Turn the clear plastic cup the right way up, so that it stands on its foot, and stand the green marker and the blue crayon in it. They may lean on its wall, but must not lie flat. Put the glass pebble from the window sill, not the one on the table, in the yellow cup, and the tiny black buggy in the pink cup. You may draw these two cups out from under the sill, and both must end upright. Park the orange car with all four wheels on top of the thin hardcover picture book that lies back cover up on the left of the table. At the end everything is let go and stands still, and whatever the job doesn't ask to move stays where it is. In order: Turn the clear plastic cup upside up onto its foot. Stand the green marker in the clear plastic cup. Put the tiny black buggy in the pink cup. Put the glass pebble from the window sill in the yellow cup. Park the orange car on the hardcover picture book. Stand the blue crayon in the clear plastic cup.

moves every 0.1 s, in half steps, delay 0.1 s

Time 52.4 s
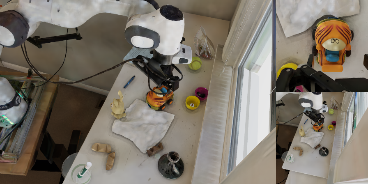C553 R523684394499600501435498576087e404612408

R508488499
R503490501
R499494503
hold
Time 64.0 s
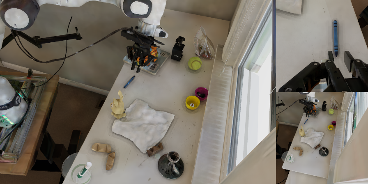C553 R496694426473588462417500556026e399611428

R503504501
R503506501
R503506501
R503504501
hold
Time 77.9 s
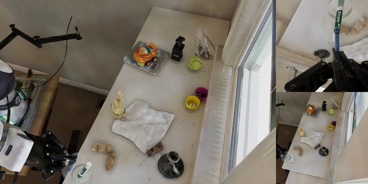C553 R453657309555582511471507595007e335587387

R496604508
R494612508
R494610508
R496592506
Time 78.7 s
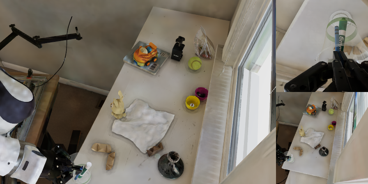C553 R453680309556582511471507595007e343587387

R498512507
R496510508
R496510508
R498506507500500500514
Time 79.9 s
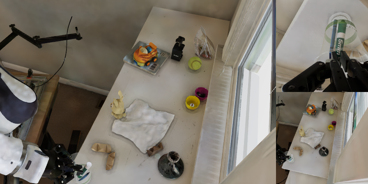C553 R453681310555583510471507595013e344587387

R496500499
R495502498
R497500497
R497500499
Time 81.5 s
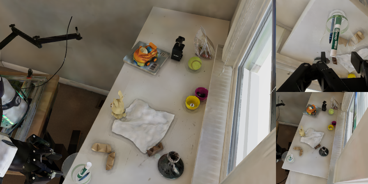C553 R443661307556582509472509596054e327588388

R495480504503498503529
R499496503504498505520
R501502502502498506512
R500502500502498506500
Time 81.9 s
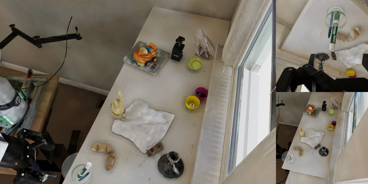C553 R442657307557581509472509596084e324589389

R500502500502498506500
hold
R501502496
R500502494
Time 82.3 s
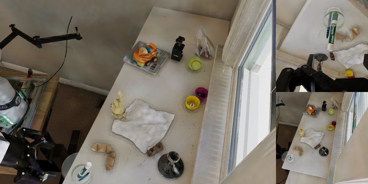C553 R442657308556582510471507596087e324589389

R501502496
R499502496
hold
hold
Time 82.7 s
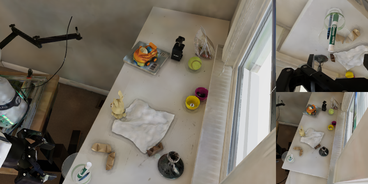C553 R442657307555583510471507595087e326588389

hold
hold
hold
hold
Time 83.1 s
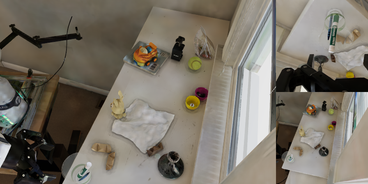C553 R442658307554583510472507596087e326588389

R501498504
R501498504
R501498504
R501498504
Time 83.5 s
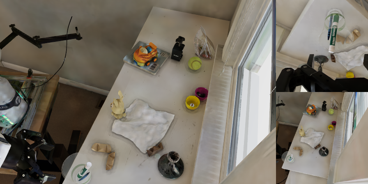C553 R442658307554583510472507596087e326588389

R501498504
R501498504
hold
hold
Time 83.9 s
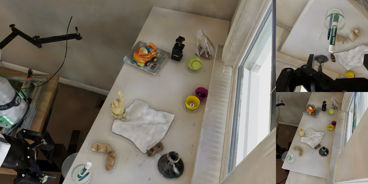C553 R441657307555583510472507596087e326588389

hold
hold
hold
hold
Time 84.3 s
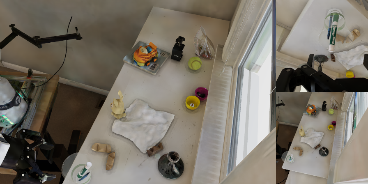C553 R441657307555583510471507596087e326589389

done
